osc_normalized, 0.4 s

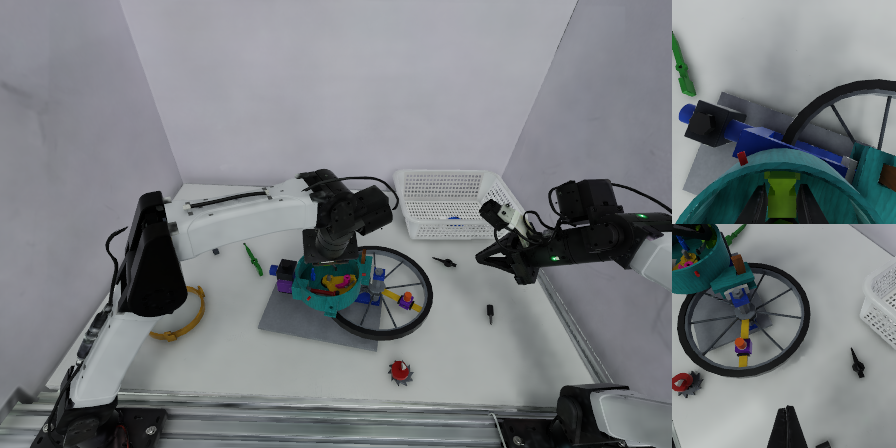R 256 -279 212, 42 62 -67, 83 -56 0, 0. L 297 27 163, 48 10 -87, 17 -98 -2, 15. Camera -174 11 666, 75 0 -66, 2 -100 2

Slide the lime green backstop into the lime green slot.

[0.000, 0.000, 0.000, 0.000, 0.000, 0.000, 1.00, -0.004, -0.004, -0.021, 0.000, 0.000, 0.000, 1.00]
